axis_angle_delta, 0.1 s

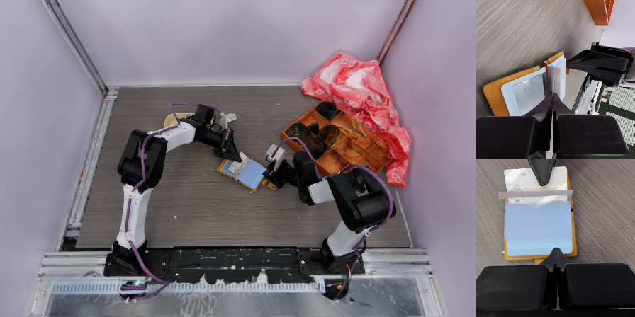R 308 -114 23, 51 75 -42, 83 -56 0, 0. L 359 -19 47, -12 -87 -48, -30 -43 85, 0. Camera -158 -29 966, 49 1 -87, -1 -100 -2

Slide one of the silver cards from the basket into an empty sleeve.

right position: 0.0 -0.1 -0.3; rotation: -0.50 0.80 -0.33 1.6
left position: 0.9 1.3 -1.0; rotation: 0.48 0.80 0.36 1.7; gripper: 0.0
